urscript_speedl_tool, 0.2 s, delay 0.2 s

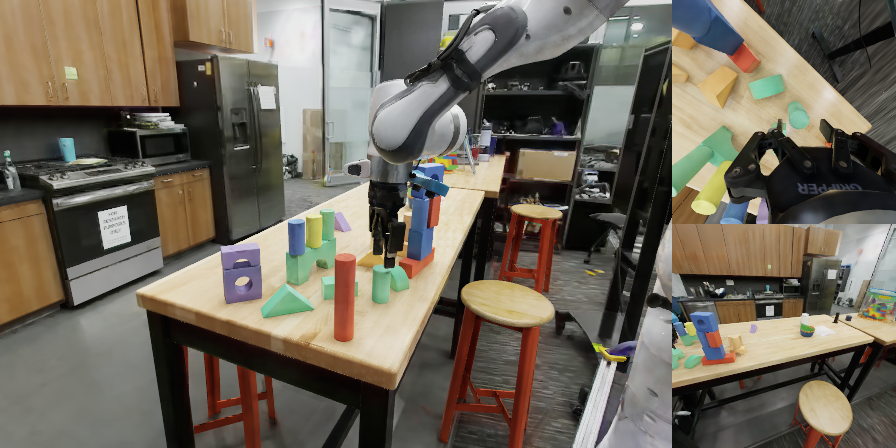R 103 302 733, 0 100 1, 23 1 -97, 67. Camera 399, 0 30 95, 100 -1 0

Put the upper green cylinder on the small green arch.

speedl(in_tool([0.000, 0.000, 0.058, 0.00, 0.00, 0.00]), a=5)
rq_move(63)
